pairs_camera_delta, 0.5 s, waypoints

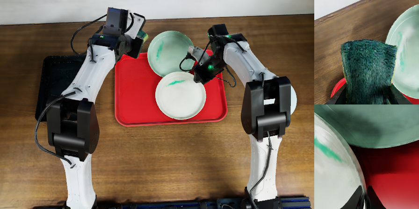R 149 -93 965, -34 34 88, 72 -50 47, 5. L -77 -215 903, 26 -25 93, 91 39 -15, 35. Camera 901, -1 -36 -93

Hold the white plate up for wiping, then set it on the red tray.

R: position x=+4 y=+4 z=+5 rotation rx=-0.4 ry=+0.7 rz=-0.6 grip=-5 | L: position x=+6 y=+0 z=-2 rotation rx=+0.0 ry=+1.3 rz=+1.7 grip=-7
